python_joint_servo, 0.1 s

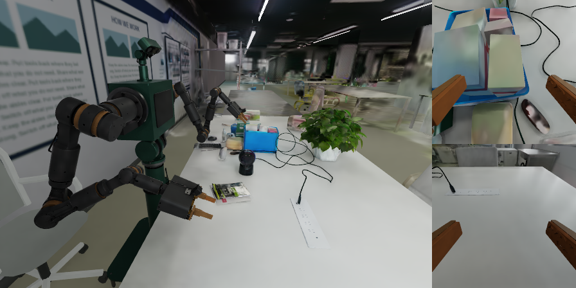R joints 69 -86 70 136 -27 -49 -157, 357 -434 151, 94 -1 -35, -1 -100 -1, 72. L joints -113 -84 98 -141 -8 117 -8, 494 453 222, 71 -10 -70, -15 -99 0, 72. Camera 429 -985 567, -9 94 -34, 100 10 0
right.servo_j([1.203, -1.506, 1.222, 2.380, -0.479, -0.859, -2.745])
right.gripper.move(0.072)
left.servo_j([-1.969, -1.473, 1.712, -2.468, -0.147, 2.049, -0.132])
left.gripper.move(0.072)

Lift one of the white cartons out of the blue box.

right.servo_j([1.213, -1.501, 1.223, 2.380, -0.473, -0.868, -2.744])
left.servo_j([-1.964, -1.472, 1.712, -2.465, -0.146, 2.040, -0.131])
left.gripper.move(0.066)
